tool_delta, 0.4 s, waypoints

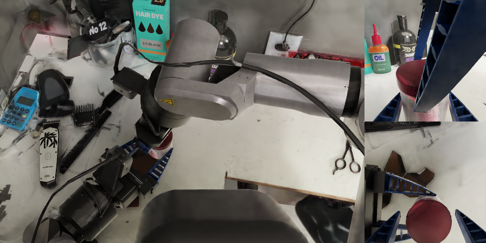R -39 732 385, -21 97 15, 56 0 83, 71. L -38 771 382, 66 0 76, 76 0 -66, 53. Camera 857, 1 87 49, 100 -1 0

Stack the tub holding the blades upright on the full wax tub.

R496501502501542499501 L500500500500500500459
